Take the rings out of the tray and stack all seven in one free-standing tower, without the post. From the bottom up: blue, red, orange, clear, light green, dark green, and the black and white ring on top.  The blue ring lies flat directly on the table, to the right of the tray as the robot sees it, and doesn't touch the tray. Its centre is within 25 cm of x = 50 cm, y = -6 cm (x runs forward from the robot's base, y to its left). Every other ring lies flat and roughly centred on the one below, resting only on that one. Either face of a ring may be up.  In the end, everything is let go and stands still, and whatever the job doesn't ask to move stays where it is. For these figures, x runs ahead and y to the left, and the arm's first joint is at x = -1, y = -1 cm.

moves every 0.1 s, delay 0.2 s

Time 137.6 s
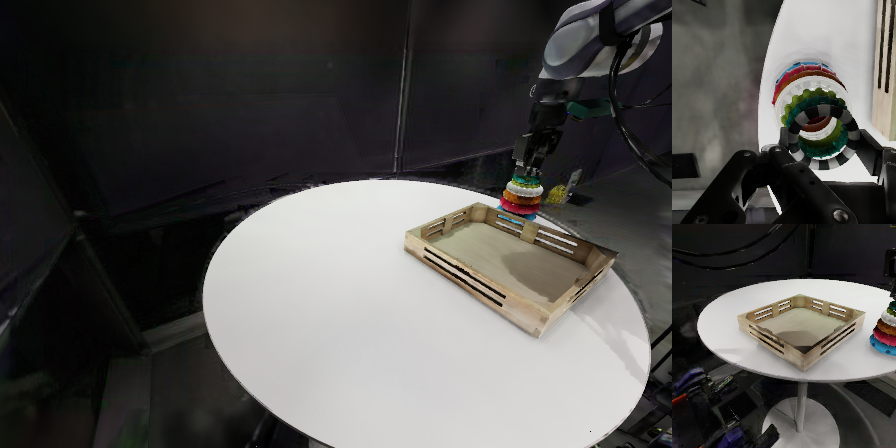C529 R626564420500600498410499457060e646462307

R501506502
R501506502
R501506502
R501505502
R502503503
R502501503
R502500503
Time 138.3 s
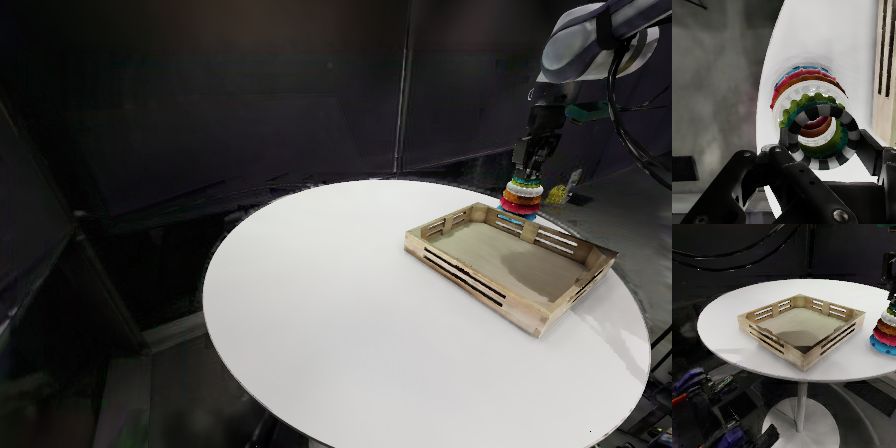C529 R626565419501600497410500456060e646462307

R502499503
R502499503
R501499503
R500500503
R499500503
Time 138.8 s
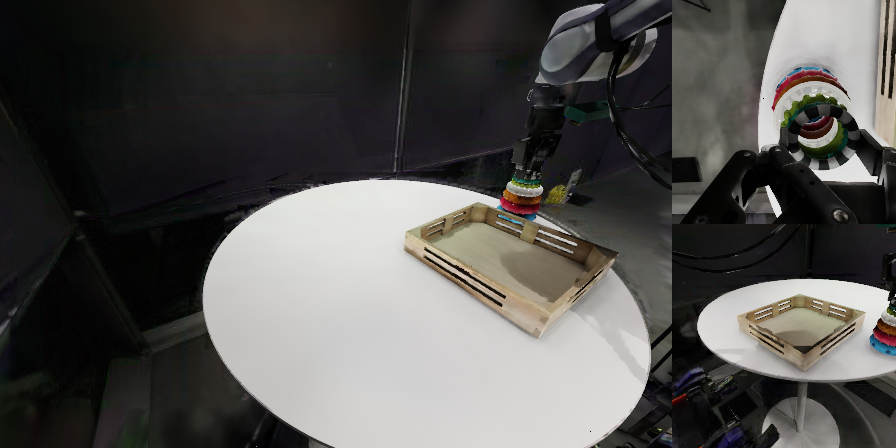C529 R626566419502600497410501456060e646462307

R499500502
R499500502
hold
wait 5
R500500500500500500523
R500500500500500500523
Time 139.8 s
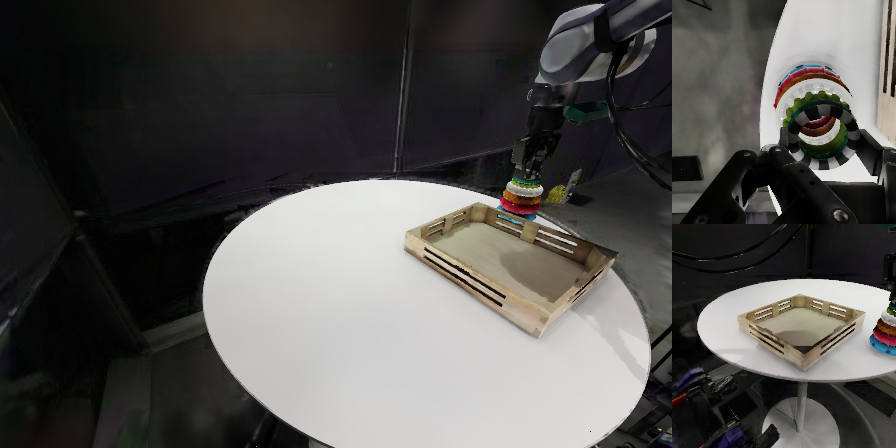C529 R626566420503600498410501457060e646462307

R500500500500500500523
R500500500500500500515
R500500500500500500505
hold
hold
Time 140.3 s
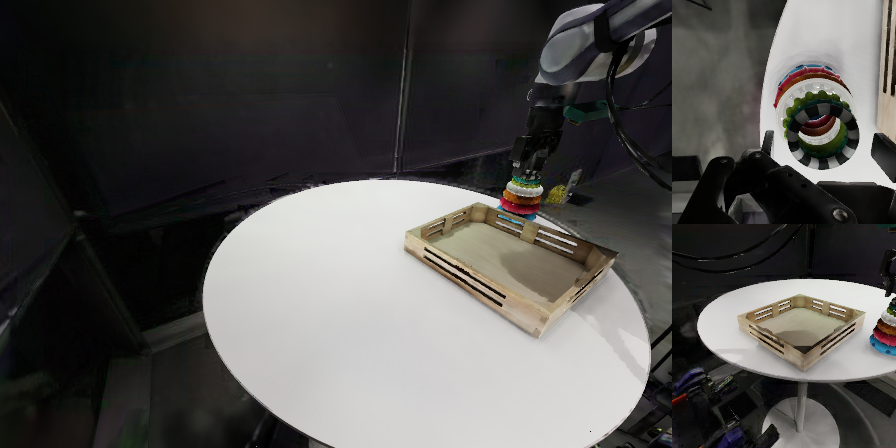C529 R626566420503600498410501457083e646462307

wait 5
R500491500
R500482500
R500466498
R501452494
R505445486
R507442480
R508453477
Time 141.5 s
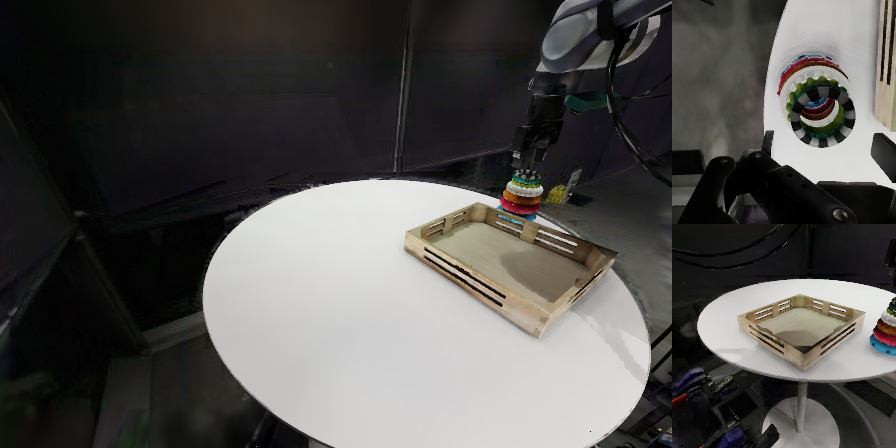C529 R626558422502600500410502457083e646461306

R508465477
R507481480
R505492483497499500500
R504498485497499500500
R503499486497499500500
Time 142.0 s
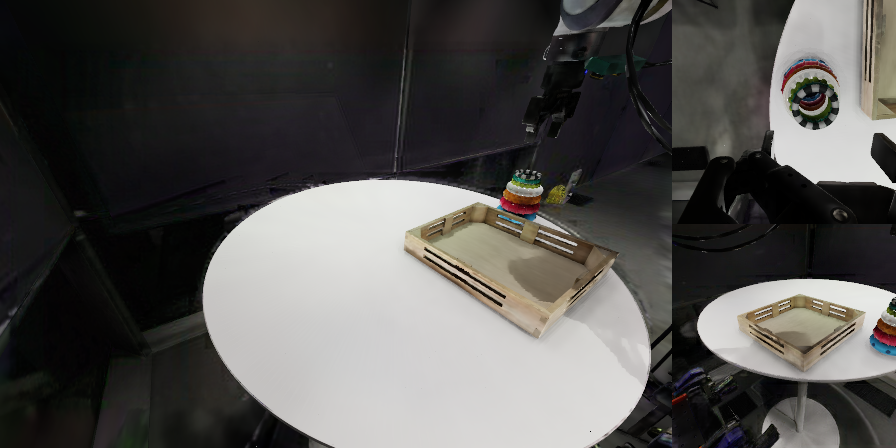C529 R627543420502600501410502458083e647457301

R503499486497499500500
R503499486497499500500
R502499487
R502498490
R501497493
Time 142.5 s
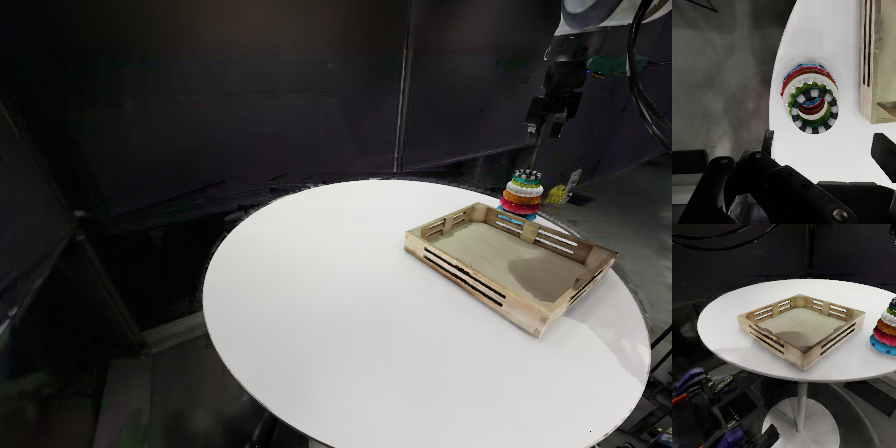C529 R628544418503600499409502458083e647457300

R501498496
R500499498
hold
hold
R499501502
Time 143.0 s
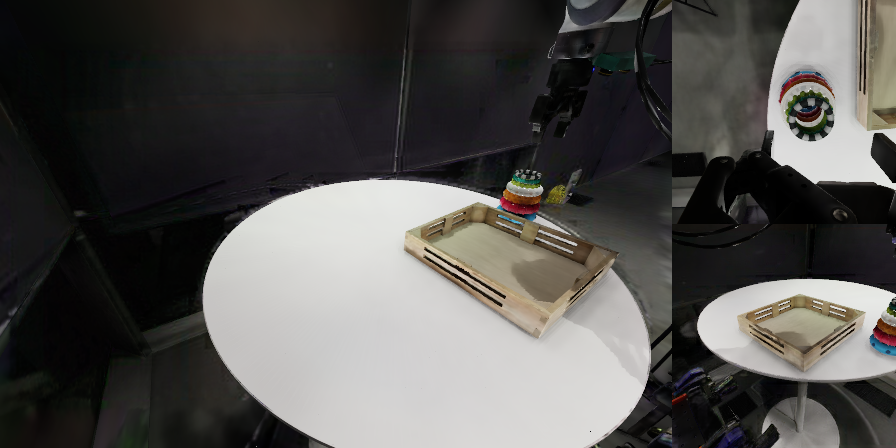C529 R628543416503600498410502457083e648456299

R499501503
R499500503
R499500503
R499500503
R499500503
R498500503
R498500503
R498500503
R498500503
R498500503
R499500503
R499500503
R499501502
R499501502
R499502502
hold
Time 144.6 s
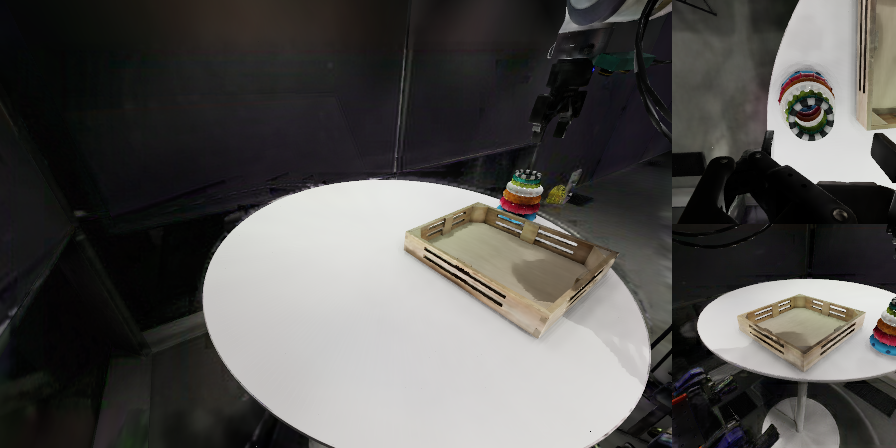C529 R628543416502600498410501457083e648456299

done
